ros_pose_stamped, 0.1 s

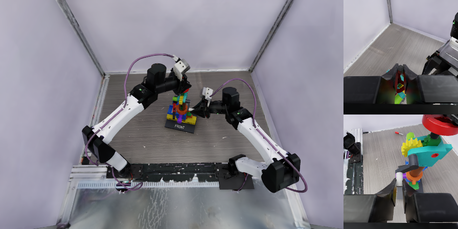R 251 -76 252, 25 94 -25, 97 -25 1, 14. L 329 -52 362, 48 -84 -25, -87 -49 1, 13. Camera -164 11 956, 49 2 -87, -1 -100 -3
right_pose: {position: {x: 0.2506, y: -0.0763, z: 0.2516}, orientation: {x: -0.624, y: -0.487, z: -0.486, w: 0.369}}
right_gripper: {position: 0.0136}
left_pose: {position: {x: 0.3288, y: -0.0517, z: 0.3618}, orientation: {x: 0.683, y: -0.397, z: 0.529, w: 0.311}}
left_gripper: {position: 0.0133}

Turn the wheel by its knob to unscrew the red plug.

right_gripper: {position: 0.0000}
left_pose: {position: {x: 0.3325, y: -0.0509, z: 0.3627}, orientation: {x: 0.683, y: -0.391, z: 0.537, w: 0.303}}
left_gripper: {position: 0.0000}
